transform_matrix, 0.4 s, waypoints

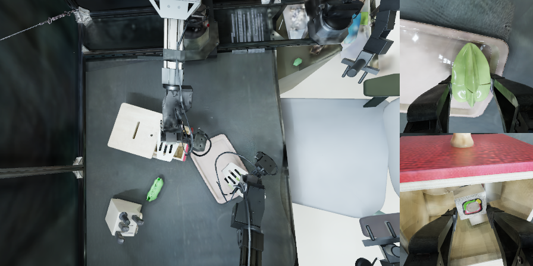R 112 -69 59, 20 10 -97, 28 95 16, 35. L -123 87 25, 1 0 -100, -66 75 -1, 44. Camera -1 -1 810, -1 -12 -99, -100 7 0
right matrix: -0.940 0.276 0.202 0.112 0.301 0.948 0.104 -0.069 -0.163 0.158 -0.974 0.059; gripper: 0.035
left matrix: -0.755 -0.656 0.010 -0.123 -0.656 0.755 -0.003 0.087 -0.006 -0.009 -1.000 0.025; gripper: 0.044

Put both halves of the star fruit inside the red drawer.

right matrix: -0.941 0.278 0.194 0.110 0.300 0.949 0.094 -0.074 -0.158 0.147 -0.976 0.098; gripper: 0.012
left matrix: -0.743 -0.669 0.007 -0.117 -0.669 0.743 -0.012 0.091 0.002 -0.014 -1.000 0.086; gripper: 0.033
